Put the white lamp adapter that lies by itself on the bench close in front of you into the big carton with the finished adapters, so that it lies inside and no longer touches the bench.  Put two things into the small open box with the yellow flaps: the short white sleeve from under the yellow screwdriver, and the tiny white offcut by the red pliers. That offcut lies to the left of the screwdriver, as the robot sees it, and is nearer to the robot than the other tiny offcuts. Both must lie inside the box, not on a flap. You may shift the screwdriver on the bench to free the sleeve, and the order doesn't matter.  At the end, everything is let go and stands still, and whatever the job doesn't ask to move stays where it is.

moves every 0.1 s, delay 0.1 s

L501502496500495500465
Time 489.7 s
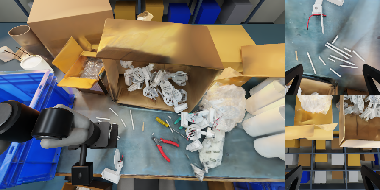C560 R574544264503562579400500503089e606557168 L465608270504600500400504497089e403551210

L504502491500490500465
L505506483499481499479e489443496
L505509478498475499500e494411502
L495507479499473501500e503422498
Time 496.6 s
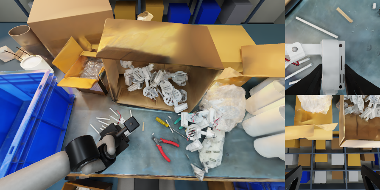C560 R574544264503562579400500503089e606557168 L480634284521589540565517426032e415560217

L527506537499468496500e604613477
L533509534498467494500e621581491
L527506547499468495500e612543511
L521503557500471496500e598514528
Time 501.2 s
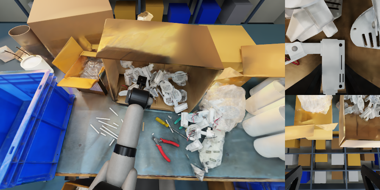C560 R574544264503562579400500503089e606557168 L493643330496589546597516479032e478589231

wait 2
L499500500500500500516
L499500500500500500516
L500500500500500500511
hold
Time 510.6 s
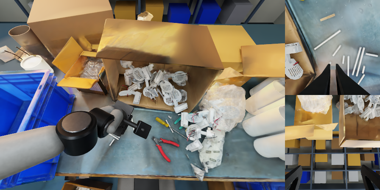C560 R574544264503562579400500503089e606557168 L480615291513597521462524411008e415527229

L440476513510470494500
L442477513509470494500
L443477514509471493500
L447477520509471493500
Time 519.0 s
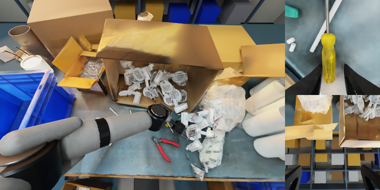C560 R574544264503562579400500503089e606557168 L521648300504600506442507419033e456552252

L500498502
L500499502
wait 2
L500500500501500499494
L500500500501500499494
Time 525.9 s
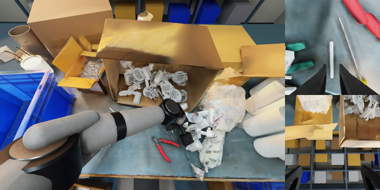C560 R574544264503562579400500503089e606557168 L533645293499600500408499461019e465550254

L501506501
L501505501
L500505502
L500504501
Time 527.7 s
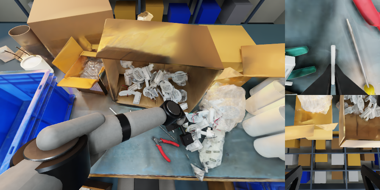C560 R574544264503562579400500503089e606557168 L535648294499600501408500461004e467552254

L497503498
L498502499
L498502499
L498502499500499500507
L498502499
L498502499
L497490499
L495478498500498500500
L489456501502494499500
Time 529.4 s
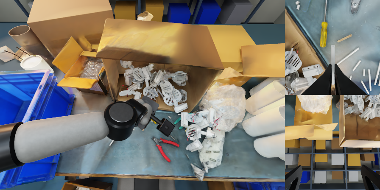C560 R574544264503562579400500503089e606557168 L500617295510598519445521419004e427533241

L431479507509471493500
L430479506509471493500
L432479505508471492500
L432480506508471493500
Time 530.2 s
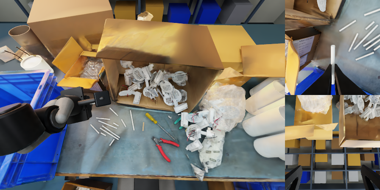C560 R574544264503562579400500503089e606557168 L448601303505588548527545415004e406521215

L452484540507472491500
L463486553506473491500
L480489560504477490500
L496494565503481489500
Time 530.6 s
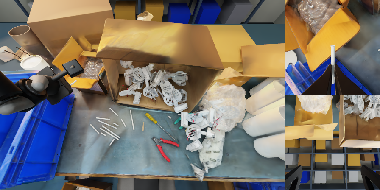C560 R574544264503562579400500503089e606557168 L428595321495583555563546437004e408525220

L505496567503484489500e531540549
L512505562502488491500e539536549
L516513558502491492500
L516527544500494494500
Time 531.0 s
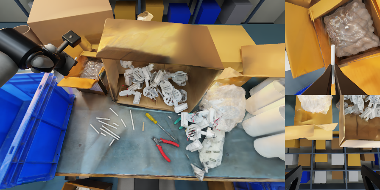C560 R574544264503562579400500503089e606557168 L425595347491582557581540456004e420539238

L518530538501497495500
L517527530501499496500
L516525523
L515518516
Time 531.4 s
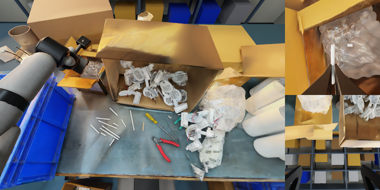C560 R574544264503562579400500503089e606557168 L427610359491583555585536461004e436545250

L512513510
L509501508
L506495506
L504492505
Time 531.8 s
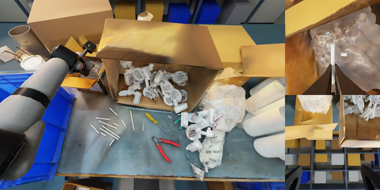C560 R574544264503562579400500503089e606557168 L430616361492583555585535460004e444546254

L503493505
L503494504
L503494504
L503495503
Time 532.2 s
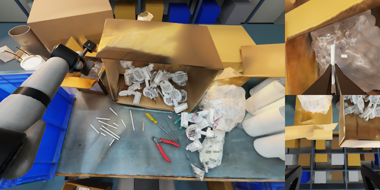C560 R574544264503562579400500503089e606557168 L430615362492583555585535461004e445546254

L502497502
hold
hold
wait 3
L501500500500500500526
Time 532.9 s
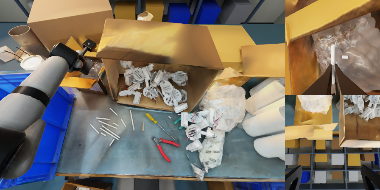C560 R574544264503562579400500503089e606557168 L430615362492583556585535461004e445545254

L501500500501500500526
L500500500501500500516
hold
L495502498
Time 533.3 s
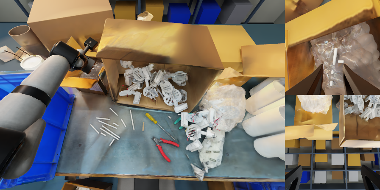C560 R574544264503562579400500503089e606557168 L432613363494582557585534460029e445545254

L497501499
L498502499
L500490494
L500477490
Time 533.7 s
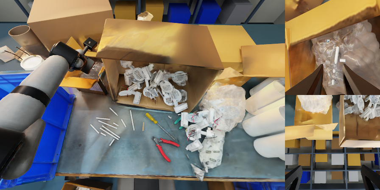C560 R574544264503562579400500503089e606557168 L432613363494582557585534460029e443545253

L493460479
L486449470
L483455467
L483465469
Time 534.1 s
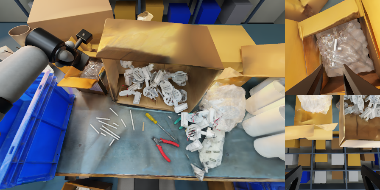C560 R574544264503562579400500503089e606557168 L432597354495581558585534460029e428541245

L489480475
L494487482
L496495491
L498498497
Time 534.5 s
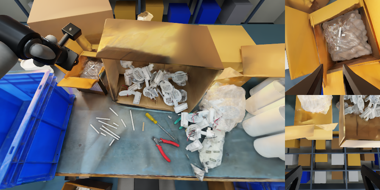C560 R574544264503562579400500503089e606557168 L429589346494582558585535460029e419537239

hold
L498499499
hold
hold
hold
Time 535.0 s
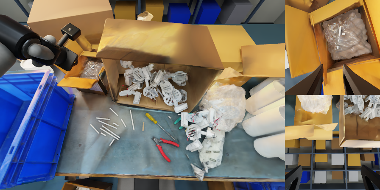C560 R574544264503562579400500503089e606557168 L429589346493582557585535460029e419537238

hold
hold
hold
hold
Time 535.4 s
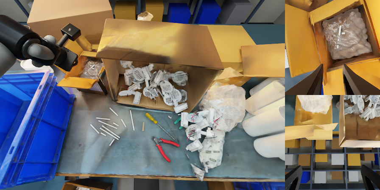C560 R574544264503562579400500503089e606557168 L429589345493582557585535460029e419537238

hold
hold
hold
hold
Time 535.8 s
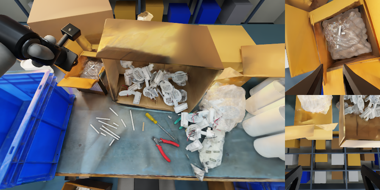C560 R574544264503562579400500503089e606557168 L429589345493582557585535460029e419537238

hold
hold
hold
hold
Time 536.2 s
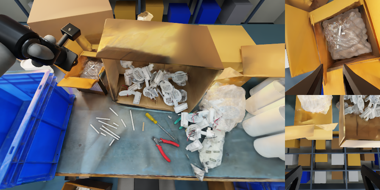C560 R574544264503562579400500503089e606557168 L429589345493582557585535460029e419537238

done
